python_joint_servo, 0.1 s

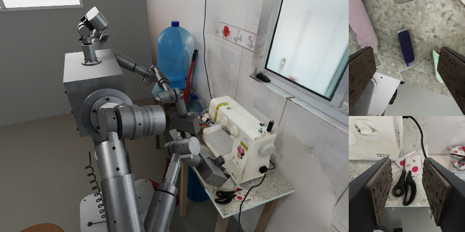R joints 80 -64 -95 -143 15 76 49, 338 -368 177, 73 0 -68, 0 -100 0, 28. L joints 27 99 -24 -89 -44 84 -126, 361 -22 57, 20 -13 -97, 47 -86 21, 60. Camera -45 -804 821, 31 77 -56, 93 -38 0
right.servo_j([1.404, -1.110, -1.658, -2.492, 0.253, 1.330, 0.861])
right.gripper.move(0.028)
left.servo_j([0.475, 1.723, -0.424, -1.551, -0.769, 1.470, -2.205])
left.gripper.move(0.060)

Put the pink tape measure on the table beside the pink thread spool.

right.gripper.move(0.027)
left.servo_j([0.511, 1.680, -0.418, -1.640, -0.686, 1.503, -2.146])
